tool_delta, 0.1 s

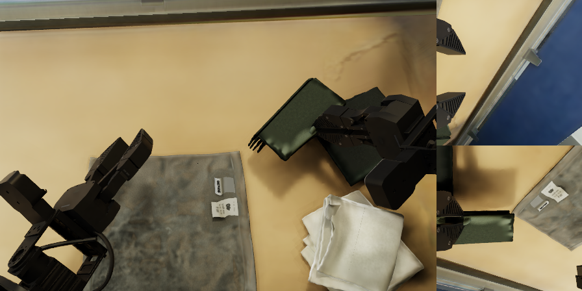R 179 650 336, -51 75 42, -50 -66 56, 9. L -141 647 305, 34 31 89, 75 -66 -6, 55. Camera 790, 0 91 42, 100 0 0

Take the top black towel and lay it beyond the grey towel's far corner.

R520526520501504498491 L493504501497497490499
